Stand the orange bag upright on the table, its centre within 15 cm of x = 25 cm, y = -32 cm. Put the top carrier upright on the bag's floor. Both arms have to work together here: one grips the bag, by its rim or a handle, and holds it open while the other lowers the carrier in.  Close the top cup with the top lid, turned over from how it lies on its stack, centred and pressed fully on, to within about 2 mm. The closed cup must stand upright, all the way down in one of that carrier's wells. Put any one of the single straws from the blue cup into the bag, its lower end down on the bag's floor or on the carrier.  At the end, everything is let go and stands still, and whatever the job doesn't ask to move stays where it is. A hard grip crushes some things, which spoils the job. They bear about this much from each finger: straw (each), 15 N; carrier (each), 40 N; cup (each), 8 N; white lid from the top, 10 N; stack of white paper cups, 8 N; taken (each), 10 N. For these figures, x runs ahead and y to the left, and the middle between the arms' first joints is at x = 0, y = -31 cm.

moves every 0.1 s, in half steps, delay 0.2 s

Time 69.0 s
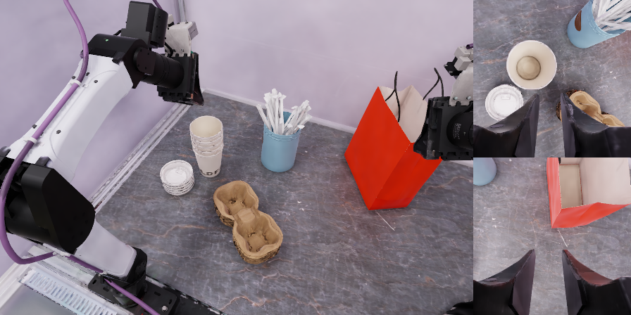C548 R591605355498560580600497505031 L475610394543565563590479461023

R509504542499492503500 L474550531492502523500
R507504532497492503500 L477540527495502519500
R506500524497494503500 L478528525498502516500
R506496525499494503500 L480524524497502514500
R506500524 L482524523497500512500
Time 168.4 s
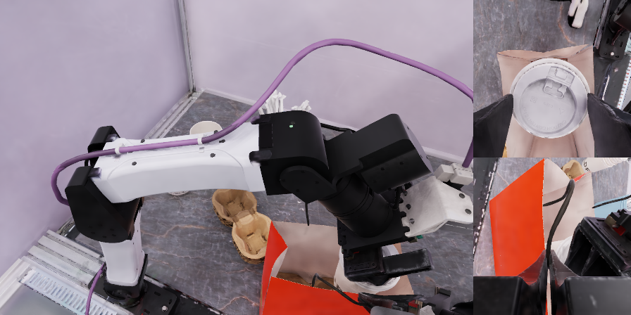C548 R541607287429551548514443581003 L556611302570570486481500402076

R505514476495504493498 L517558504501498491500
R504512474498498494498 L518552506502498488500
R504512483496498495498 L515548509501498487500
R505512487496498495498 L514546512503498486500
R505512491496500495498 L510542513501498487500
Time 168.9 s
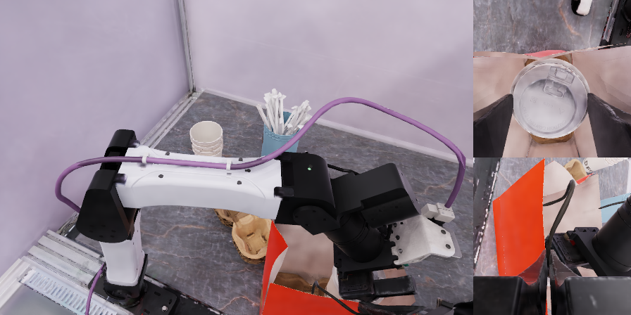C548 R540608284430551550515442580003 L557629302565575487481499402076

R505512491496500495498 L510536513500498485500
R506512493496500495498 L510530513502498484500
R507512495496500495498 L510528513501498487500
R505512496496498495498 L508510514501498487500
R505512496496498495498 L507508512501498487500
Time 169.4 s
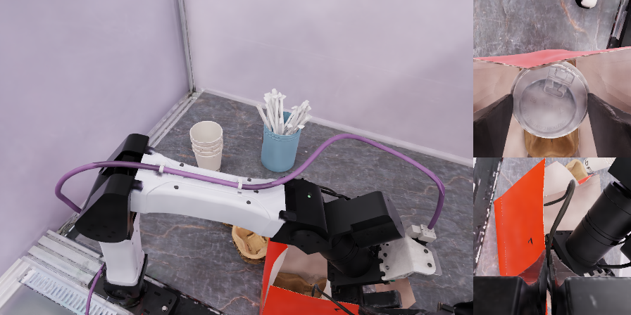C548 R540608284430551550515442580003 L557642302565575487481499402076

R504512494496498495498 L504512514502498488500
R504512494496498495498 L501512513501498491500
R504512494496498495498 L498510512501498493500
R504512494496498495498 L498508512501498493500
R504512494496498495498 L498510512499498494500
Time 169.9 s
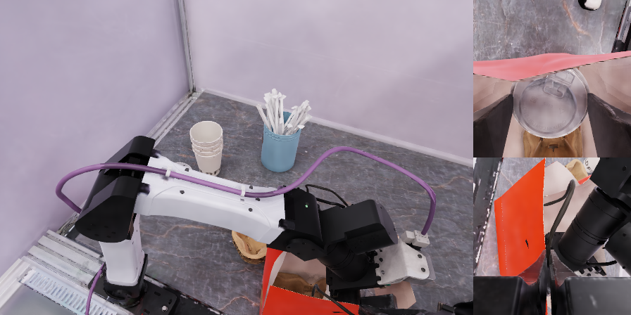C548 R540608283430551549515442580003 L558646302567573487481500402076

R504512494496498495498 L496514510
R505512496496498495498 L494516511
R505512496496498495498 L494518511
R504512494496498495498 L491516510
R504512494496498495498 L491512510
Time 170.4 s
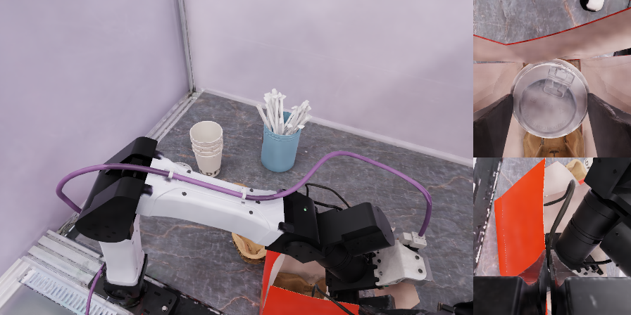C548 R540608283430551549515442580003 L559648302568572487481501402076

R504512494496498495498 L489512509
R504512494496498495498 L489512509
R504512494496498495498 L489512509
R504512494496498495498 L489512509
R504512494496498495498 L489512509
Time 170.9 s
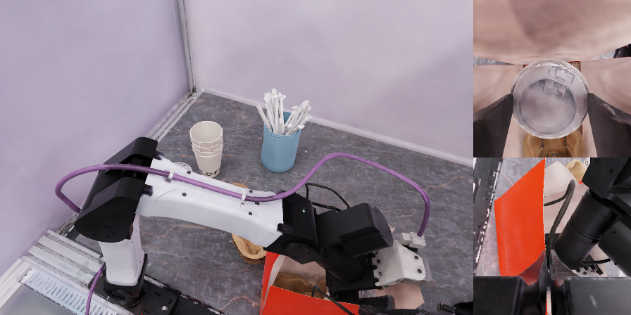C548 R540608283430551549515442580003 L559648302569571487481501402076

R505512496496498495498 L491512508
R505512496496498495498 L492512508
R504512494496498495498 L492512506502498506500
R504512494496498495498 L492510506502498506500
R504512494496498495498 L493510505502498506500
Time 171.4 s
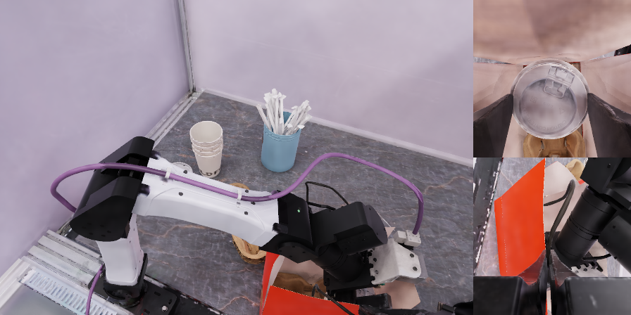C548 R540608283430551549515442580003 L559648303571569486481500402076

R504512494496498495498 L493510503502500506500
R504512494496498495498 L493510503502500506500
R504512494496498495498 L493510503
R505512496496498495498 L493510503
R505512496496498495498 L493510503
R504512494496498495498 L493510503
R504512494496498495498 L494508502
R504512494496498495498 L494508502
R504512494496498495498 L494508502
R504512494496498495498 L494508502
R504512494496498495498 L496506502
R504512494496498495498 L496506502
R505512496496498495498 L496506502
R505512496496498495498 L496506502
R504510494496498495498 L496506502
R504512494496498495498 L496506502
R504512494496498495498 L496506502
R504512494496498495498 L496506502
R504512494496498495498 L496506502
R504510494496498495498 L496506502502500504510
R505512496496498495498 L496506502502500504510
R504512494496498495498 L498504501501500502508
R504512494496498495498 L507498497
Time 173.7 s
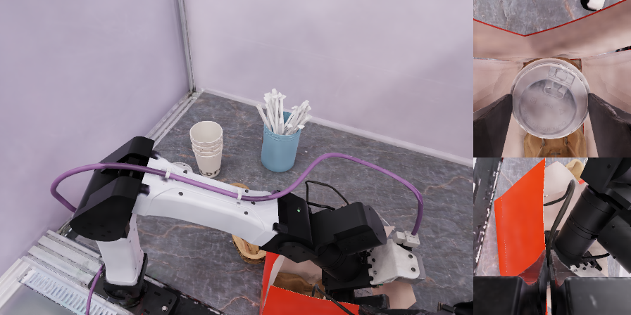C548 R540608283430551549515442580003 L558649303569571487480500402081

R504512494496498495498 L507496495
R505510496496498495498 L507496497
R505512496496498495498 L507484497
R504512494496498495498 L507472497
R504510494496498495498 L507460497
R504510494496498495498 L509448496
R504512494496498495498 L511448495498500494500
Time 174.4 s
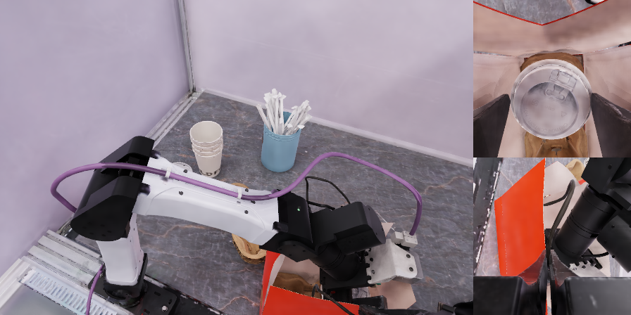C548 R540608283430551549515442580003 L557649304567573487481500402085

R504512494496498495498 L517452495498500490500
R504510494496498495498 L522454495498500486500
R505510496496498495498 L525454494497500484500
R505512496496498495498 L525454494497500484500
R504512494496498495498 L526454495497500484500
